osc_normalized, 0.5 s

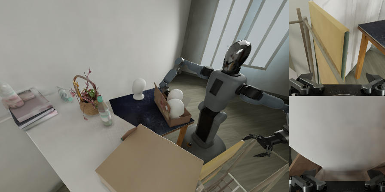R 289 -304 72, 1 88 -47, 100 -2 -1, 98. L 300 446 292, 77 -32 -56, -38 -93 0, 103. Camera 1068 534 1010, -34 -73 -59, -91 42 0

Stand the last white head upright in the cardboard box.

[0.087, -0.518, 0.226, -0.214, 0.021, -0.299, -1.00, 0.000, 0.000, 0.000, 0.000, 0.000, 0.000, -1.00]
